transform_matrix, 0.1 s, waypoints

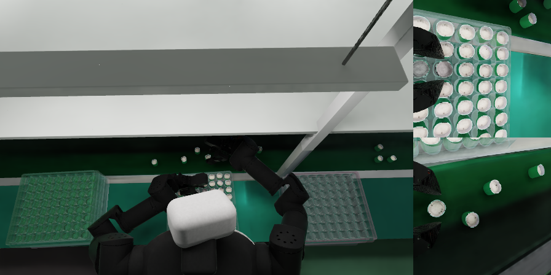R 502 -40 35, 15 48 -86, 96 -29 0, 45. L 315 -7 45, 2 -50 -87, -100 -5 1, 34. Camera 21 -14 1334, 41 -1 -91, -2 -100 0
right matrix: 0.253 0.956 0.148 0.502 0.826 -0.293 0.481 -0.040 0.504 0.001 -0.864 0.035; gripper: 0.045
left matrix: 0.047 -0.999 0.020 0.315 -0.864 -0.050 -0.501 -0.007 0.501 0.006 -0.865 0.045; gripper: 0.034

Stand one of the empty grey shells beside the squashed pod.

right matrix: 0.240 0.960 0.142 0.502 0.830 -0.279 0.483 -0.040 0.504 0.002 -0.864 0.030; gripper: 0.046
left matrix: 0.044 -0.999 0.025 0.314 -0.863 -0.051 -0.502 -0.010 0.503 0.000 -0.864 0.042; gripper: 0.033
